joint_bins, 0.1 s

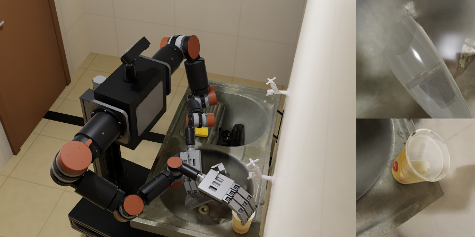R joints 149 -99 8 67 -34 -83 -79, 647 -148 193, 16 24 -96, -74 67 4, 111, tips -100 -43 147, -145 -176 140, -115 -192 138, -87 -209 136. L joints -109 -101 -40 90 -14 -53 -143, 386 21 -2, 21 57 -79, 81 -55 -18, 105, tips -102 47 144, -136 173 142, -105 186 141, -74 199 139. Torso joints 511. Base. Head 0 43. Camera 970 -1258 1720, -34 64 -69, 88 47 0

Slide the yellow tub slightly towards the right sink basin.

128 128 129 130 128 127 127 206 128 128 128 128 128 128 128 128 128 128 128 128 128 128 128 128 128 128 128 191 128 128 128 128 128 128 128 128 128 128 128 128 128 128 128 128 128 128
